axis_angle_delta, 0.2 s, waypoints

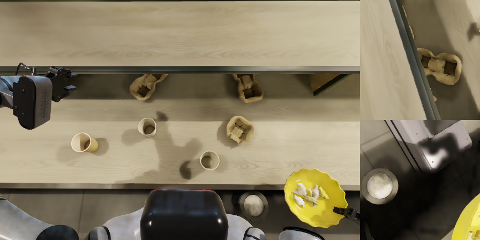R 43 -537 144, 23 34 -91, 48 78 41, 6. L 399 300 375, 55 -22 -81, -75 30 -59, 31. Camera 143 -10 858, 29 1 -96, 1 -100 -1

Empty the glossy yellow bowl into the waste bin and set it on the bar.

right position: -5.3 -1.0 -0.9; rotation: -0.57 -0.12 0.82 1.8; gripper: 0.0
left rotation: 0.99 0.01 -0.13 0.1; gripper: 3.2
